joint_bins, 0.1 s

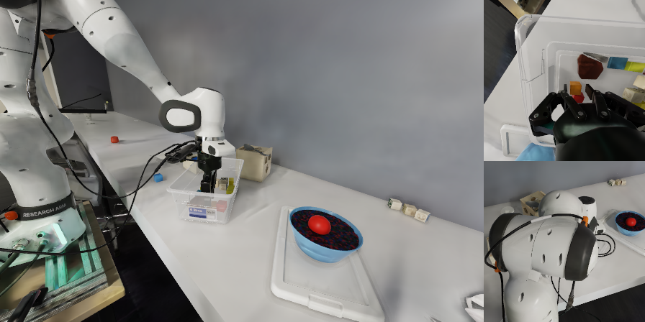R joints -34 1 -3 -140 -3 141 11, 376 -296 45, -4 -2 -100, 72 70 -4, 50. Camera 63 -749 370, 67 67 -32, 71 -70 5

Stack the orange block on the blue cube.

128 129 128 128 128 129 128 145
